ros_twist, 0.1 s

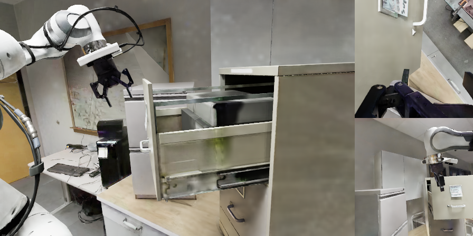R 352 28 667, 12 -35 -93, -67 66 -34, 77. Camera -166 -561 772, 81 54 -23, 55 -84 -5

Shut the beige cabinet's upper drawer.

twist: {linear: {x: 0.023, y: -0.026, z: 0.003}, angular: {x: -0.01, y: -0.01, z: 0.03}}
gripper: {position: 0.077}
